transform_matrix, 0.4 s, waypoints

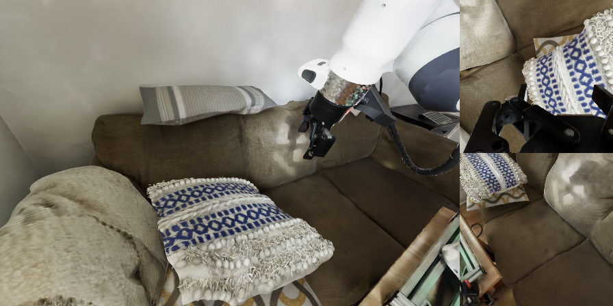R 408 264 675, 30 -13 -95, -78 54 -32, 89. Camera 148 672 937, 69 -45 -57, -51 -86 6
matrix: -0.550 -0.780 0.297 0.408 -0.833 0.538 -0.129 0.264 -0.060 -0.318 -0.946 0.675; gripper: 0.089

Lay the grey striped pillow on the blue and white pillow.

matrix: -0.809 -0.586 0.045 0.477 -0.588 0.808 -0.031 0.107 -0.019 -0.051 -0.999 0.709
